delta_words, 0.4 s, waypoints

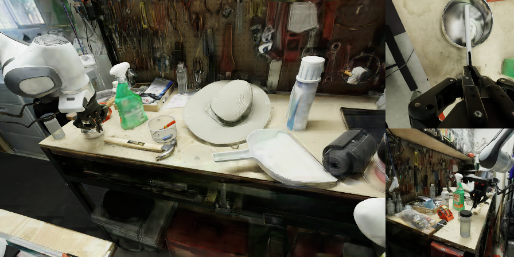R -395 388 594, -12 96 26, 62 -13 77, 9. Camera 450, -4 57 82, 100 8 0

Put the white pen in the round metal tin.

R left 1 up 1 near 1 tipaway 0 close 9
